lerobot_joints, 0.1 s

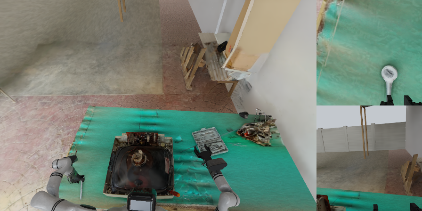R joints 2 112 -40 -122 -110 -79 151, 423 -321 361, 92 27 -28, 27 -96 -3, 62. L joints -15 -69 102 60 110 79 -184, 255 503 58, -1 -1 -100, 30 -95 0, 26. Camera -59 -62 1310, 65 3 -76, 6 -100 2
{"right_j1.pos": 2.1, "right_j2.pos": 112.0, "right_j3.pos": -40.2, "right_j4.pos": -121.5, "right_j5.pos": -109.5, "right_j6.pos": -79.3, "right_j7.pos": 150.6, "right_grip.pos": 100, "left_j1.pos": -14.8, "left_j2.pos": -69.3, "left_j3.pos": 102.2, "left_j4.pos": 59.7, "left_j5.pos": 109.7, "left_j6.pos": 78.9, "left_j7.pos": -183.7, "left_grip.pos": 41}

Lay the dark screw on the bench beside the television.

{"right_j1.pos": 2.1, "right_j2.pos": 112.0, "right_j3.pos": -40.2, "right_j4.pos": -121.5, "right_j5.pos": -109.5, "right_j6.pos": -79.3, "right_j7.pos": 150.6, "right_grip.pos": 100, "left_j1.pos": -10.8, "left_j2.pos": -66.8, "left_j3.pos": 101.6, "left_j4.pos": 70.8, "left_j5.pos": 108.8, "left_j6.pos": 83.2, "left_j7.pos": -191.5, "left_grip.pos": 42}
